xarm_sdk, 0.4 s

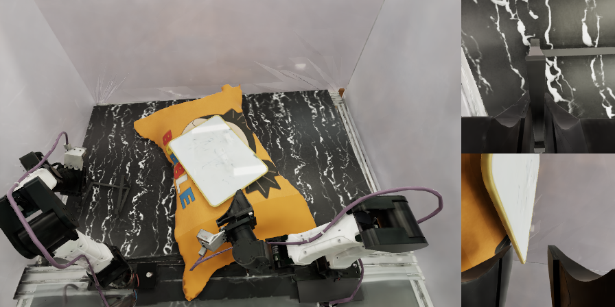R 160 -51 186, 92 38 -9, 7 8 99, 36. L 291 484 56, 57 -5 -82, -20 -98 -7, 9. Camera -166 -36 882, 57 0 -82, -4 -100 -3
right.set_servo_cartesian([160.2, -51.5, 186.4, 95.4, 2.8, 112.5])
right.set_gripper_position(339)
left.set_servo_cartesian([291.5, 484.1, 55.6, -174.9, -34.9, -14.2])
left.set_gripper_position(87)

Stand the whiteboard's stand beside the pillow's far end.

right.set_servo_cartesian([159.3, -47.6, 173.7, 96.5, 4.3, 114.0])
right.set_gripper_position(345)
left.set_servo_cartesian([280.8, 469.8, 39.9, -180.1, -34.4, -12.3])
left.set_gripper_position(0)
